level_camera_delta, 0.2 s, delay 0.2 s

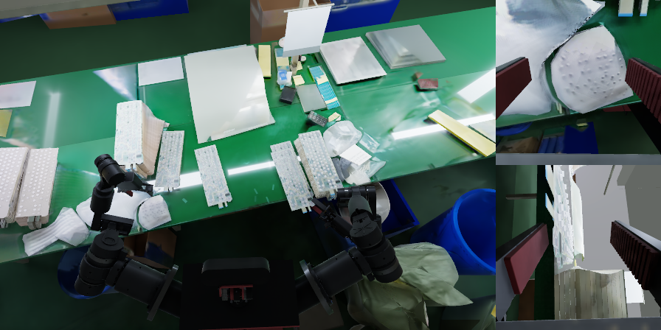R 310 1283 441, -72 -1 69, 1 -100 0, 62. L -508 1192 453, 1 100 3, 100 -2 1, 86. Camera 1312, -1 89 45, 100 1 0

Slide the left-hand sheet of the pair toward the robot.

R505501427500500500502 L500500500
